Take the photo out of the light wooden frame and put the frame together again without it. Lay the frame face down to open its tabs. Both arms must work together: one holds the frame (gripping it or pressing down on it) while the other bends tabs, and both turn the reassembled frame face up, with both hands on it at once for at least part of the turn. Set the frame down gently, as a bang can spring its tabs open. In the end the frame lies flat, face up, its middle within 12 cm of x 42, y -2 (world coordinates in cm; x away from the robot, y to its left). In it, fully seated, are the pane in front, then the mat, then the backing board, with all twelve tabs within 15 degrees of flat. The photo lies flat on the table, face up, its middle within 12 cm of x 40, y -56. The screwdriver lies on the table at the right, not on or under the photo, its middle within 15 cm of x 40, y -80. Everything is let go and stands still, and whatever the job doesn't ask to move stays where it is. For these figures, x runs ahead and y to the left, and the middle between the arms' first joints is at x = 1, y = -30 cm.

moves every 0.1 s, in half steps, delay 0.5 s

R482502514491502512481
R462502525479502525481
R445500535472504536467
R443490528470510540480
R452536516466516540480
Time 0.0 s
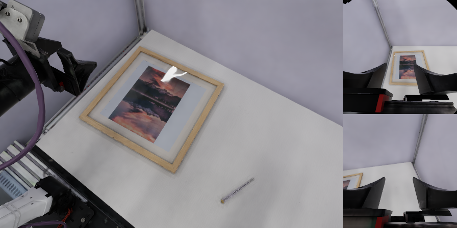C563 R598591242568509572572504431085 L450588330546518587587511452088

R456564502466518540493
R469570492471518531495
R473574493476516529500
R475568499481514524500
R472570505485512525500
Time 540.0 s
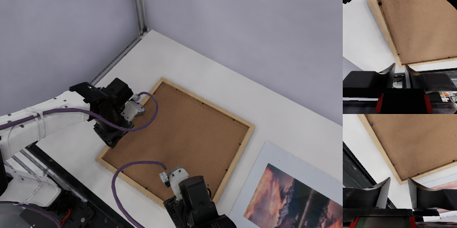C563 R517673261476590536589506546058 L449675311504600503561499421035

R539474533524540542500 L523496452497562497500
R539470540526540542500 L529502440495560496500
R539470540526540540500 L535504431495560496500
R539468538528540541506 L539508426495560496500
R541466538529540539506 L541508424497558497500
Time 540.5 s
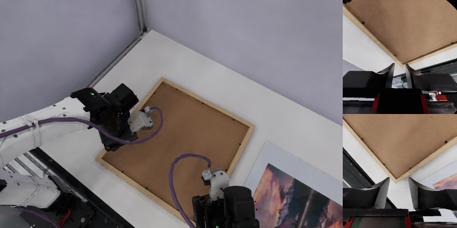C563 R527674262468582548595523523060 L452673309507600503533500405037

R543464539529542539505 L541508426497556495500
R545462541529542539500 L544508429497556495500
R547464542527542538500 L546510430498554493500
R547468542527540538500 L548510430498554493500
R543476541523538535500 L548526430497552495500
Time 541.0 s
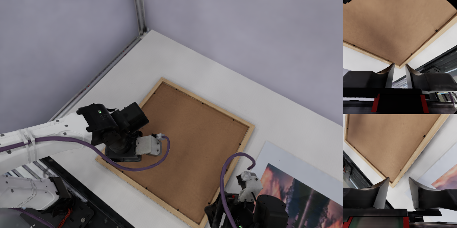C563 R538676265466569564588547496066 L460673296509600500491500400037

R536482537522534533500 L545536435497546495500
R528480535520530526500 L541544443497538497500
R519476528518520517500 L527536462496526499500
R522478533518524517500 L520520479496514499500
R523486535518526519500 L513510491496506499500
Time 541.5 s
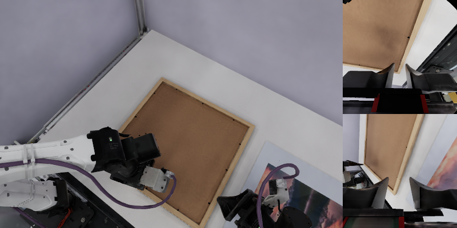C563 R546675270470556577574565481066 L467674285511599498460502408037

R526494534517528521500 L506508491496504499500
R526494532516528517500 L505508491496504501500
R529484531517526513500 L505510491496504501500
R528478533519526507500 L503508490496504501500
R529480531517524507500 L500506492
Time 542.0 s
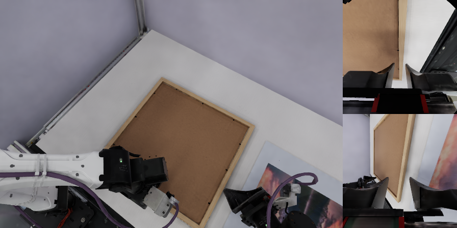C563 R549675274474548584559576475066 L472679280511599497447503415037

R528486526513524506500 L500504494
R527488524512524508500 L499502498
R522486518512520503500
R519484514511516499500
R516480511509512496500
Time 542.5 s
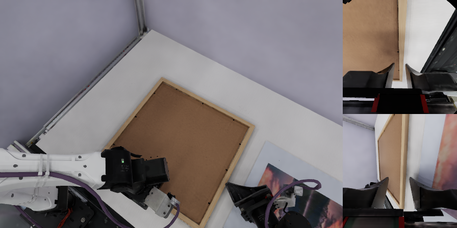C563 R551678278479542588545584471066 L473680279512599495445502416037

R516480509510510494500
R515484506508508494500
R515484506508508494500
R511486505508506494500
R508488502505504495500
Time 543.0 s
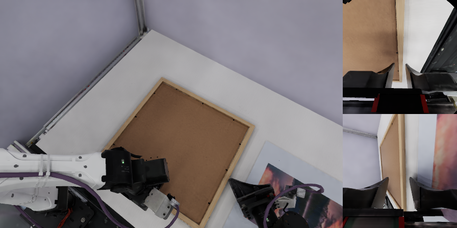C563 R553679280482540590540586469066 L472680278512599495445502416037

R504490501
R502490501
R500492500
R500492500
R500492500
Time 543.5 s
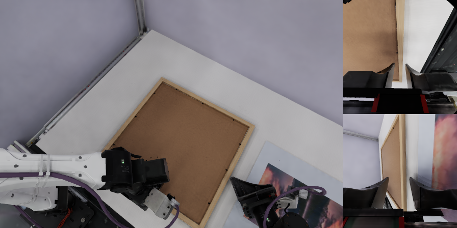C563 R554678281486538591540586470066 L472680278512599495445502416037

R498496501
hold
hold
hold
L500506500499498502500
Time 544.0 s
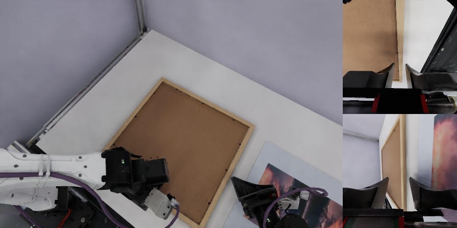C563 R555677281487538592541586470066 L472680278512599495445502416037

L500512500498498506500
L498520499498498508500
L500526500498498508500
L504522501498498506500
L504518499
L504516499499498504500
L502514501
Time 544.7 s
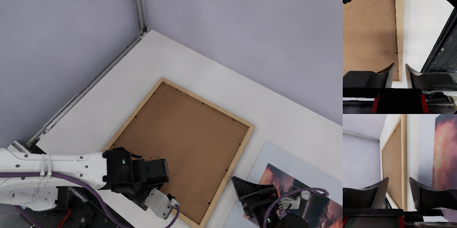C563 R555677281487537592541586471066 L472682278508599494445499416037

L502516501499498504500
L502516501499498504500
L502514501
L502512501
L500512500499498504483
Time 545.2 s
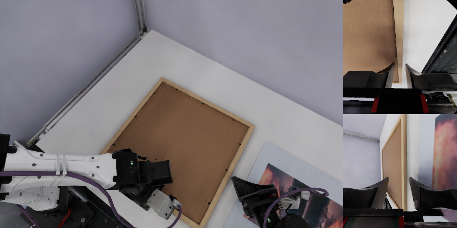C563 R555677281487537592541586471066 L472685278505600494445497416037

L500512500499498504483
L499512498497498503487
L497512495495498505500
L497512495496498505500
L497512495
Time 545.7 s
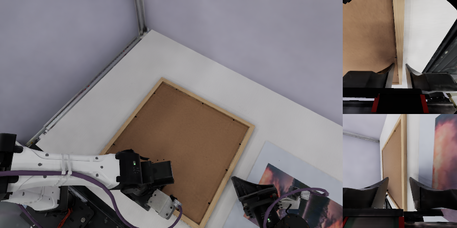C563 R555677281487537592541586471066 L473686279505600494445498416028

L497510495497498503478
L499510496497498503478
L499506498498498501485
L501506498498500501486
L501506498498500501486
